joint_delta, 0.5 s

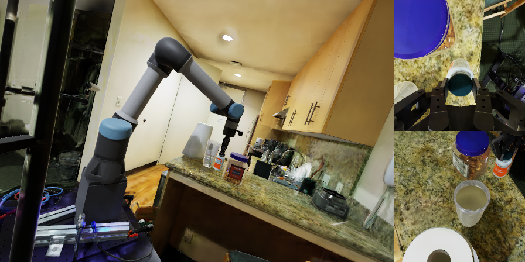R joints -204 -73 96 -113 -90 37, 589 -112 170, 0 0 -100, -87 -49 0, 36. Camera -222 -683 368, 69 71 -12, 71 -64 28

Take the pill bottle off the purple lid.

R489513555432500481464
